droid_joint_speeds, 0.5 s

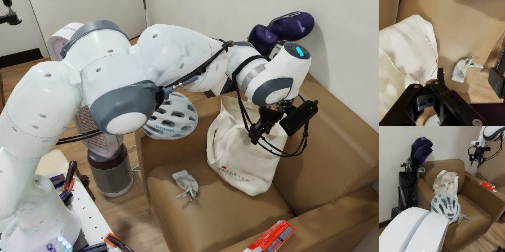R joints -38 37 27 -93 -13 123 -105, 648 -159 244, -3 11 -99, -99 -12 2, 60. Camera 35 -584 1050, 42 54 -73, 79 -61 0

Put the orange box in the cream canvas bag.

[-0.29, -0.14, 0.00, -0.24, 0.42, 0.02, 0.19, 0.31]
